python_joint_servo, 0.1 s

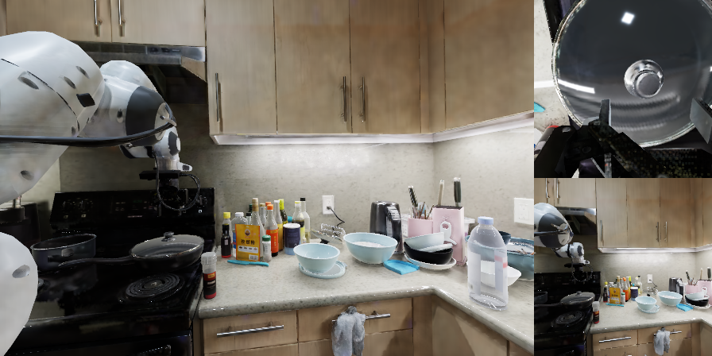R joints 20 39 18 -64 -12 103 13, 641 384 250, 0 0 -100, -42 91 0, 75. Camera 2 -290 396, 93 37 -1, 37 -93 -3
arm.servo_j([0.343, 0.689, 0.315, -1.110, -0.214, 1.800, 0.223])
arm.gripper.move(0.075)

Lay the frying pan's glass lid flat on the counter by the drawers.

arm.servo_j([0.364, 0.727, 0.312, -1.059, -0.216, 1.788, 0.221])
